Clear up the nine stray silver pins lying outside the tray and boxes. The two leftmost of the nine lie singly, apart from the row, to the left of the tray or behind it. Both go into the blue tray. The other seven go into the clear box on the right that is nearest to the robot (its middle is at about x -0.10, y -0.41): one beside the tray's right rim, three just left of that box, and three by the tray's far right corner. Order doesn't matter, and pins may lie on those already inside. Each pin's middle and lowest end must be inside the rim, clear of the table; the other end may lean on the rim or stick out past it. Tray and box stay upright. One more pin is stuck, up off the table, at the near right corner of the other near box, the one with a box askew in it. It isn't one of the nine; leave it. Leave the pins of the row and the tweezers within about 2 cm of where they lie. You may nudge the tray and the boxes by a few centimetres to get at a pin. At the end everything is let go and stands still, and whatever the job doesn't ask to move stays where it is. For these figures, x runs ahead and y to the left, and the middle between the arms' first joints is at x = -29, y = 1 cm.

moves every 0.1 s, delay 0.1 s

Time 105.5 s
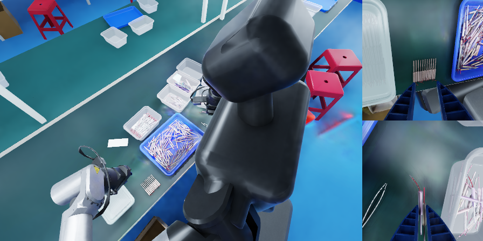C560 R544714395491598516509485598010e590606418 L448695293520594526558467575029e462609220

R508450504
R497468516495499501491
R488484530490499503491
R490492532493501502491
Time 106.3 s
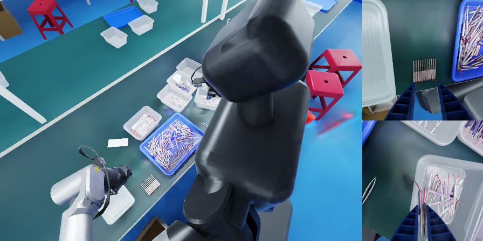C560 R544706410489599502508499600010e592585418 L448695293520594526558467575029e462609220

R506522513
R507520510
R503511505
R503509504
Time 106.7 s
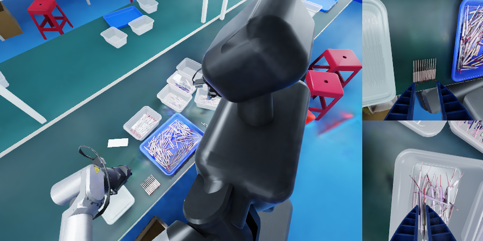C560 R546714414489599502509499600010e592591419 L448695293520594526558467575029e462609220

R503510505
R504510505
R503508504
R502506503
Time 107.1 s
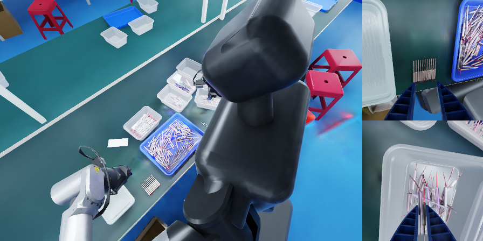C560 R547717417489599502508499600010e593593419 L448695293520594526558467575029e462609220

R502506502
R501506502
R502506502
R502505502
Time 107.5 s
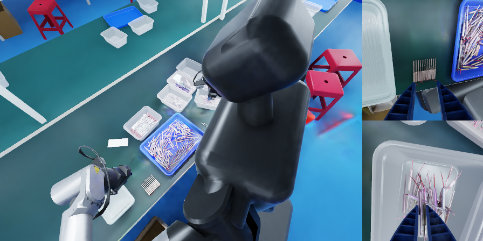C560 R547719418489599502508499600010e593595419 L448695293520594526558467575029e462609220

R501503500
hold
hold
hold
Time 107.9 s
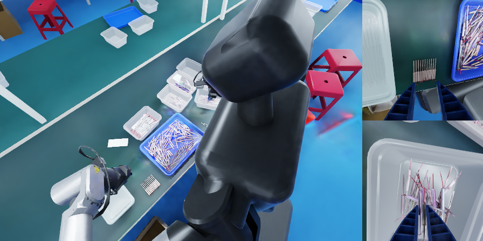C560 R547720418489599502508499600010e593596419 L448695293520594526558467575029e462609220

hold
R500500500499500500514
R500500500499500500511
R499500501500500500507
hold
